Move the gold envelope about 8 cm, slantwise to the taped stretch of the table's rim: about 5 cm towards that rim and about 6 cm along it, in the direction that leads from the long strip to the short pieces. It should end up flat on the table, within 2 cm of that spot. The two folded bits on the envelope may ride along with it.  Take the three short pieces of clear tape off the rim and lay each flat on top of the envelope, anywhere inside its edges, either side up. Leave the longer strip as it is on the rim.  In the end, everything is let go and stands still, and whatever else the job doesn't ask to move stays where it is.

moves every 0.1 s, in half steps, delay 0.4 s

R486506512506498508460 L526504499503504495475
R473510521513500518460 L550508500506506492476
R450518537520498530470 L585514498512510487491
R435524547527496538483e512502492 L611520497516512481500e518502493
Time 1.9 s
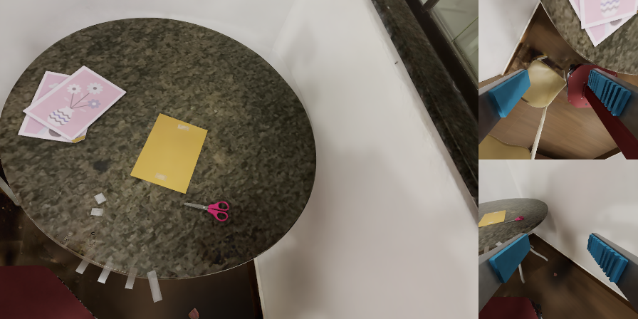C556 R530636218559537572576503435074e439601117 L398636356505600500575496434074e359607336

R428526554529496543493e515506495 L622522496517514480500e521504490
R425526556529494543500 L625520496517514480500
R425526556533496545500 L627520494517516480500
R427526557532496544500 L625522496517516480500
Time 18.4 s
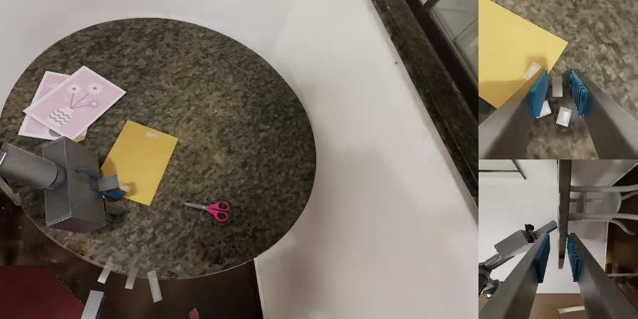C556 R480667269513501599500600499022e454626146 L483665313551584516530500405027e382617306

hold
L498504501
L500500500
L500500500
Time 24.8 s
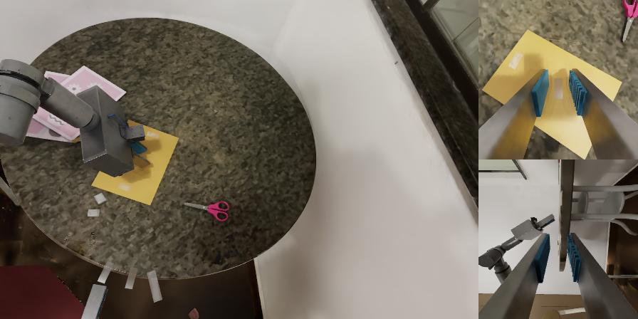C556 R481667272513500599500600500022e455627148 L489656340551584516530500404026e386604322

R502500509 L404464553500498503500
R501500510 L414470547
R501500510e514504501 L426470542498500501500
R501500507e516504500 L451482529
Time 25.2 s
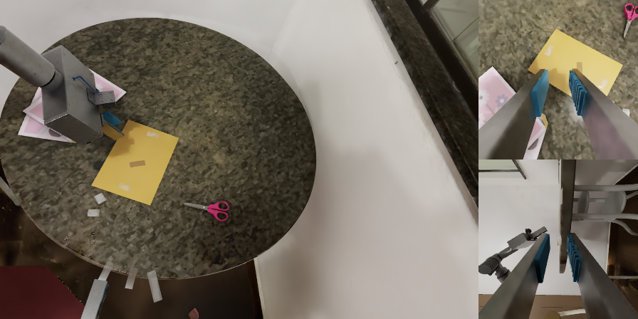C556 R481667274513500599500600500022e455627150 L471646350551585516530500405026e374604332

R502502506 L473490518
L488496505
L496500501
hold
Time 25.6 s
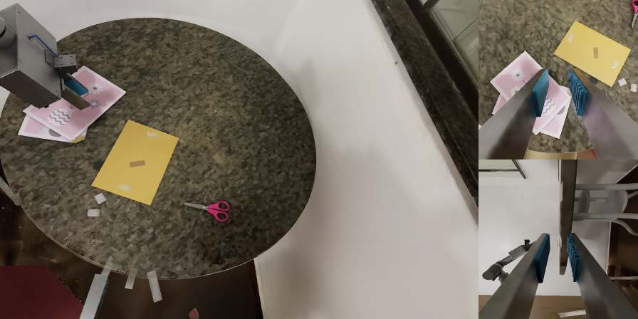C556 R480667276513500599500600500022e456628151 L456640359549586516531500405026e363603339

hold
hold
R500500500500500500478
R500500500500500500478
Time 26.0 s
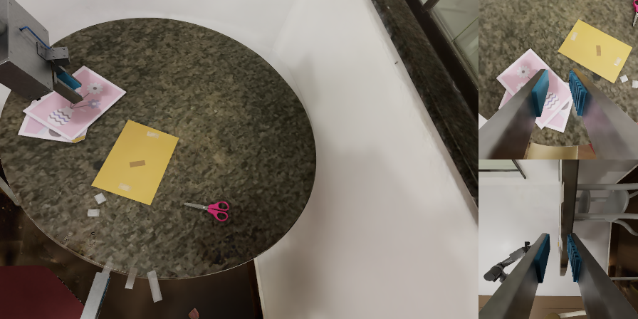C556 R481667277513499599500600500022e457628151 L455640359549586515530500405026e361603340

hold
hold
hold
hold
hold
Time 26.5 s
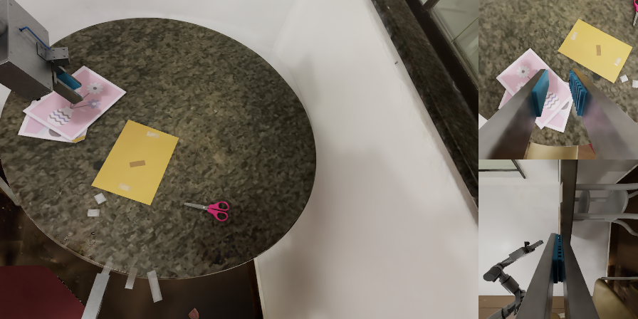C556 R481667277513500599500600500000e456627150 L455640359549586515530500405026e361603340

hold
R500476500488502502500
R500452503477502501500
R504454526467500504500
R506466550460500505500
R504476533477500504500
R501492507
hold
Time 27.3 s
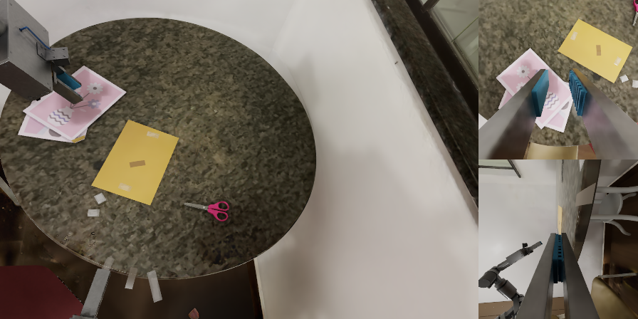C556 R482661279514516598499599484000e452626148 L455640359549586515530500405026e361603340

hold
hold
hold
R505490522487494500500
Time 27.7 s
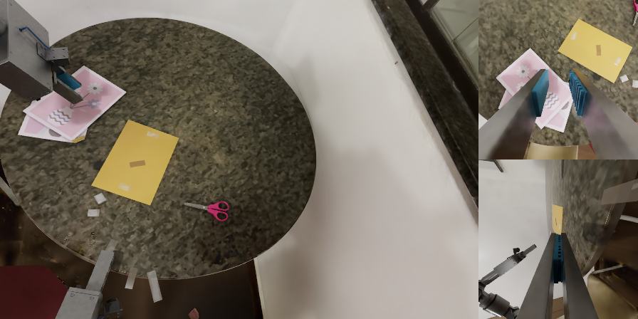C556 R482656284514525596498597475001e452626152 L455640359549586515530500405026e361603340

R512480545473490502500
R522472578466486503500
R528478600460484503500
R535484612466492500500
R536490619476498500500e596472652
R528500607480500501500e591458628
